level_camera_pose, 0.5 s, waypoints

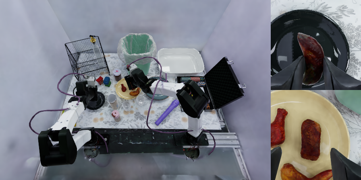R -38 751 500, -46 57 68, 83 2 55, 62. L -296 764 400, -1 73 68, 100 2 -1, 22. Camera 848, -2 87 50, 100 2 0
R490688375454557568583502555062 L426691350499573568600502499022

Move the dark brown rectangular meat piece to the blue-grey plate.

R490706377461566564585500552063 L426691350499573568600502499018
